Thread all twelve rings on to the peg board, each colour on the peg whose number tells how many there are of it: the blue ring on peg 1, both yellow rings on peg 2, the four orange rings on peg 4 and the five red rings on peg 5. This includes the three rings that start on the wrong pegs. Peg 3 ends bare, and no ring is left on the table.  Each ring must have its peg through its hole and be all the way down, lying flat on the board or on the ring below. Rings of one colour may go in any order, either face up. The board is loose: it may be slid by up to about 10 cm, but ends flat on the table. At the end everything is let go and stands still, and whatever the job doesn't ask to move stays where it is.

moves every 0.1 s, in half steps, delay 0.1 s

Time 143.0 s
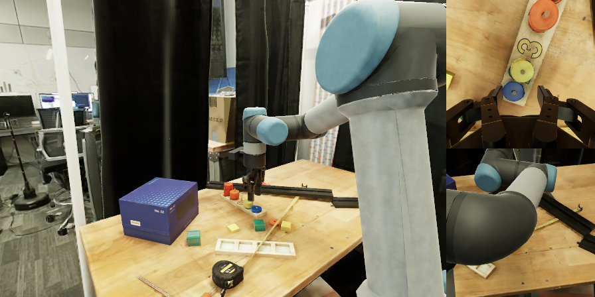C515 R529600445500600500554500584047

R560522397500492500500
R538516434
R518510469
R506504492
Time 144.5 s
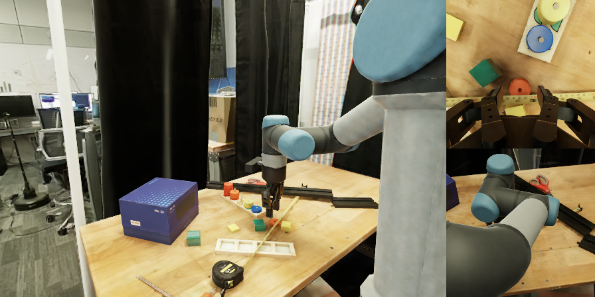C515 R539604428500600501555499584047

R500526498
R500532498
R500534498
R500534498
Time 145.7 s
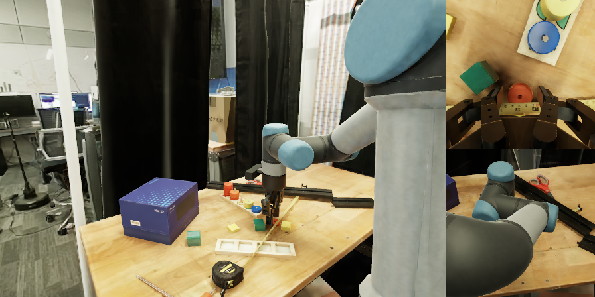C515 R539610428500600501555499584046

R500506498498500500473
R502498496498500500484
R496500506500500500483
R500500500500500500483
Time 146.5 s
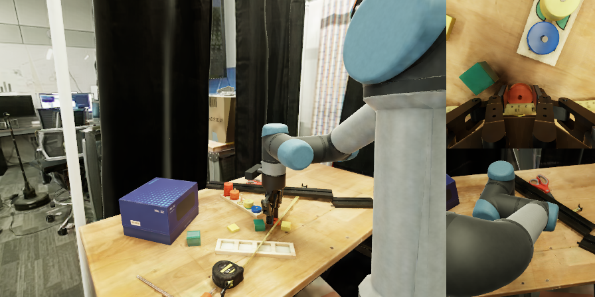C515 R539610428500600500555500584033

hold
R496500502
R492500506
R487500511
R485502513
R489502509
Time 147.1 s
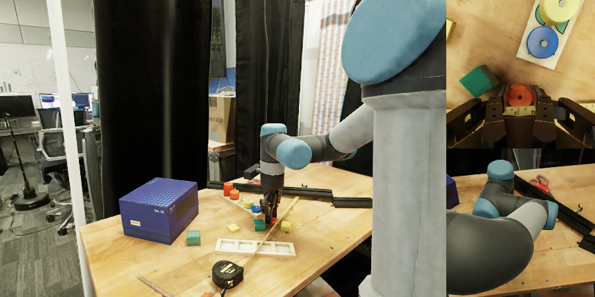C515 R538610430500600501555500584033

R494502506
R496500504
R496500504
R496500504
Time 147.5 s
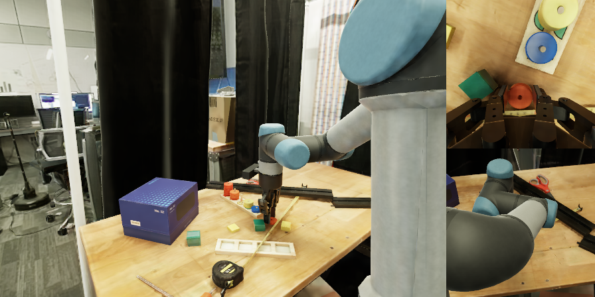C515 R537610430500600500555500584033

R496496504
R496494502
R498486502
R498480502
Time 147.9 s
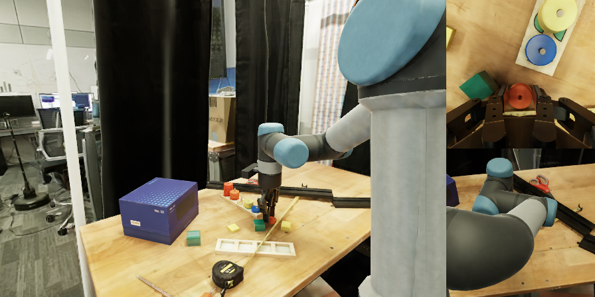C515 R536610431500600500555500584033

R500464502
R500452502
R500460502
R500476502
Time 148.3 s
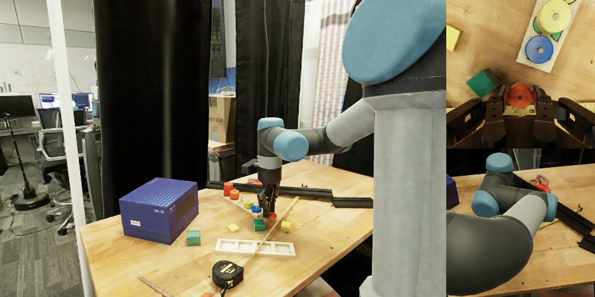C515 R536605431500600499555500584033

R500490502
R500490502
R500492502
R500492502
R500494502
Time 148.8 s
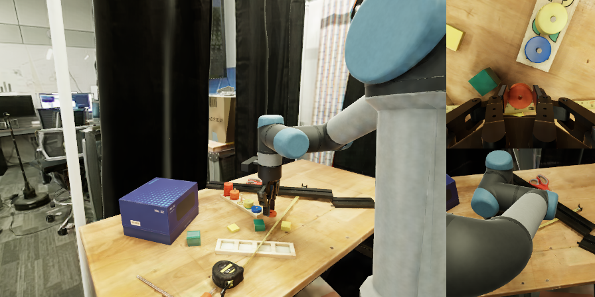C515 R536604431500600500555500584033

R500496500
hold
hold
hold
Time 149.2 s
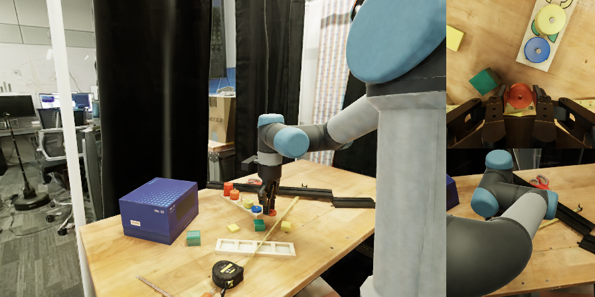C515 R536603431500600500555500584033

hold
R485494525504504504490
R445482585515516515490
R398468655527530527490
R368462691532536536490
R368464679528534538490
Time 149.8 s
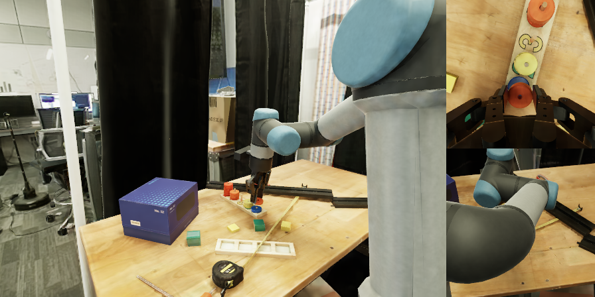C515 R525598449490599513565497576033

R403478623518522529490
R453496556507510514490
R487508513
R498512500
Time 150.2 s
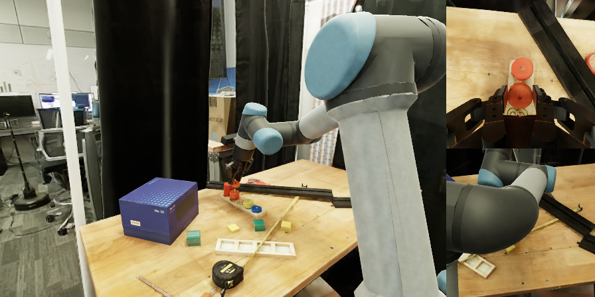C515 R510592469477594526574499567033

R498512500
R498514498
R498514498
R498510500
R500506500
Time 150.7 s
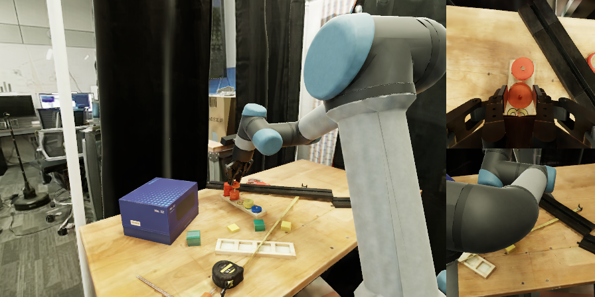C515 R509593469477594526574499567033

hold
hold
hold
R500510500
R500516498
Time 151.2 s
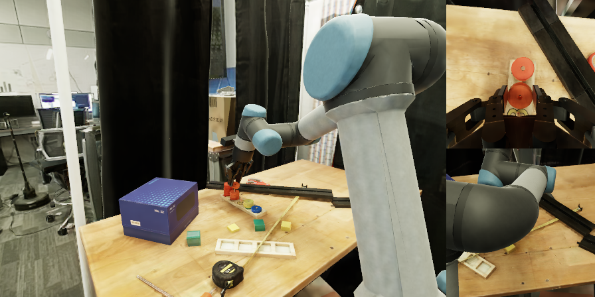C515 R509594469477594526574500567033

R500518498
R500510498
R500506500
hold
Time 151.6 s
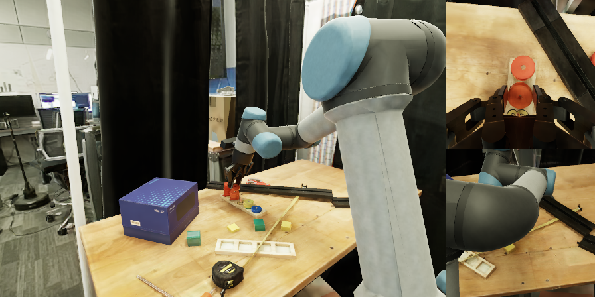C515 R509596469477594526574500567033

hold
R500504500
hold
R500504500
hold
R500504500
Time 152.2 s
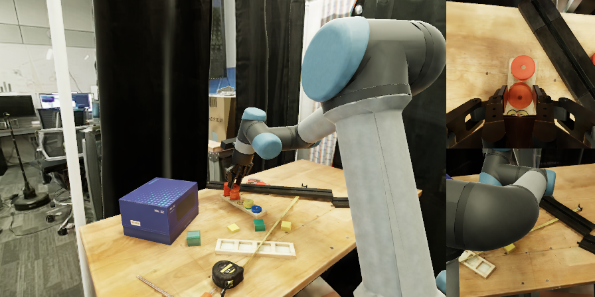C515 R509597469477594526574500567033

R500504500
R498506500
R498504500
R498506500494500496490
R500504502490500491490
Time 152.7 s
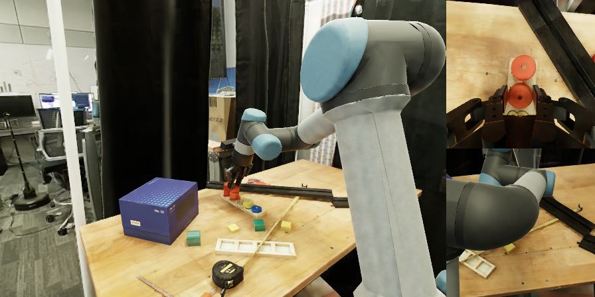C515 R509597469477594525574500567033

R498504504487500487490
R498502504485500485490
R496504504481500483490
R498502506479500481490
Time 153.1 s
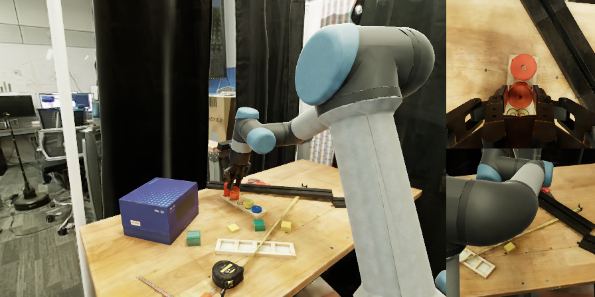C515 R509599469485597517574500567033

R498504506475500479490
R498504504475500477490
R498504504483500483490
R498500504494500492518
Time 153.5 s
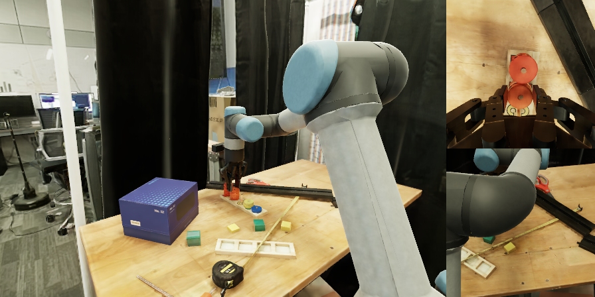C515 R509600470498600501574500567033

R498498502500500500518
R498496502500500500518
R500496502500500500508
R502488502
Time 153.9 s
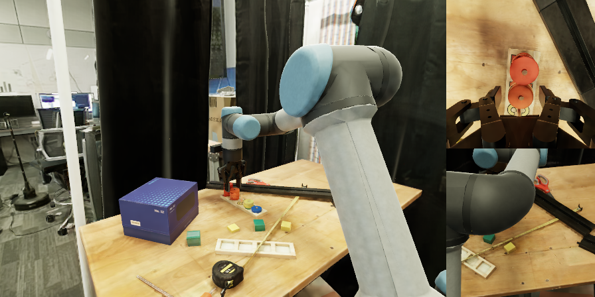C515 R508600470500600500574500567051

R500482500
R500474500
R500474502
R500478502
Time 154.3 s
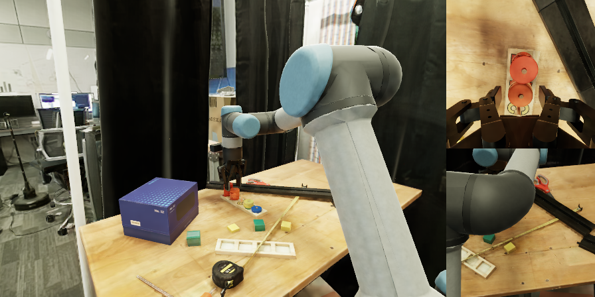C515 R508599470501600499574500567051

R500482502
R500484502
R500482502
R500488502
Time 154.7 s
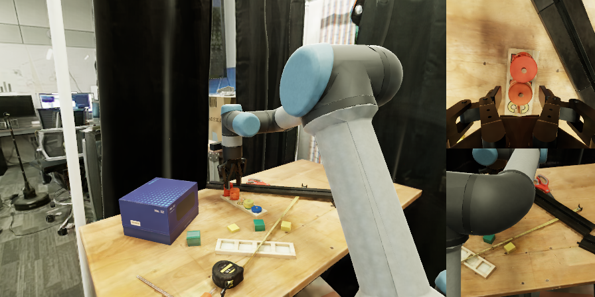C515 R508597470501600499574500567051

R500492502
hold
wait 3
R511482491
R534440462500506500500
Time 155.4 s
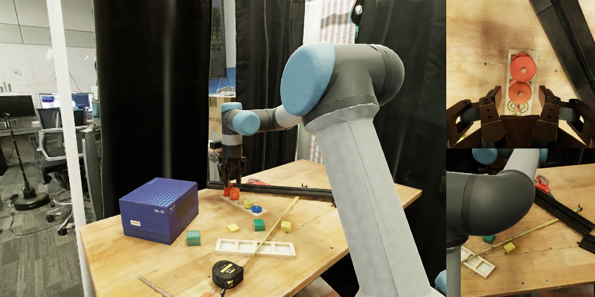C515 R509596470500600500574500567051

R562392427500510500500
R580370398500514500500
R578382396500514500500
R554424421498510500500
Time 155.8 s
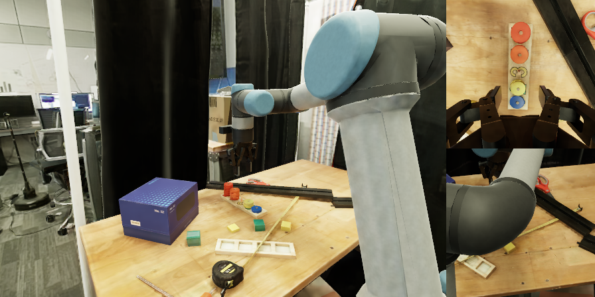C515 R519577457500600500578500563051

R526468461
R507496488
R502506496
R500506496
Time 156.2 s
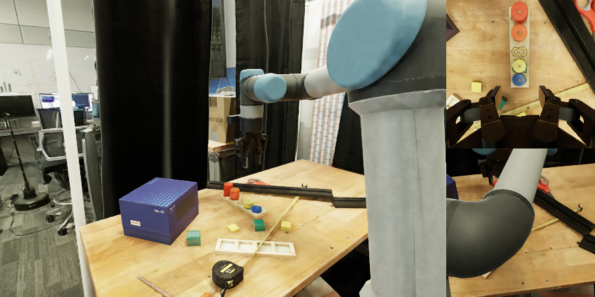C515 R524570450500600500580500560051

R500506498
R500506498
R500506498
R500504498
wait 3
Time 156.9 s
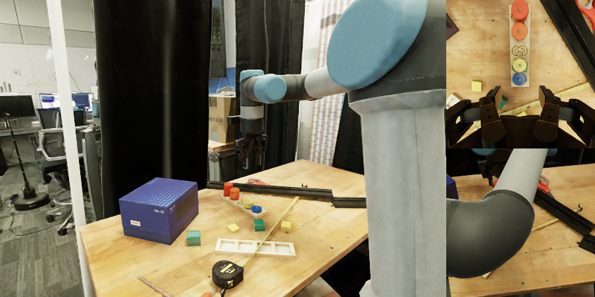C515 R524570450500600500580500560051

hold
hold
hold
hold
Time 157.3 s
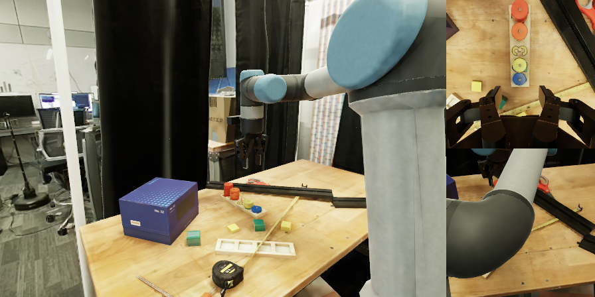C515 R524570450500600500580500560051

hold
hold
hold
hold
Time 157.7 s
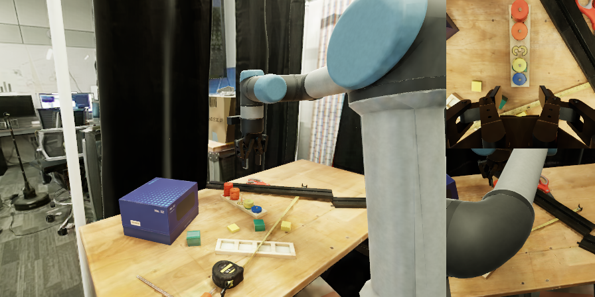C515 R524570450500600500580500560051

hold
hold
hold
hold
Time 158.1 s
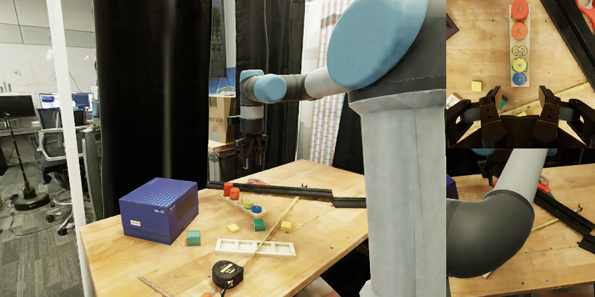C515 R524570450500600500580500560051

done
